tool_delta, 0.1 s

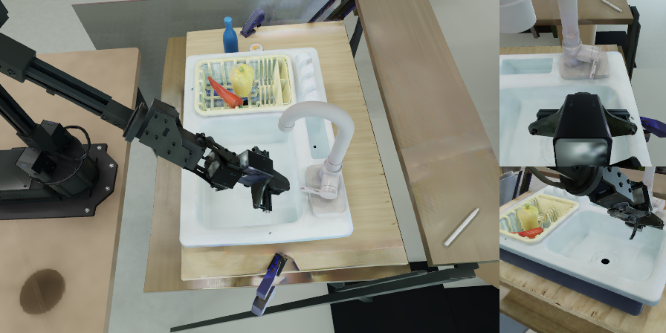R 30 490 224, 73 68 1, 2 -1 -100, 0. Camera 563, -3 88 47, 100 3 0

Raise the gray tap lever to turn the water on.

R500500500500500500500
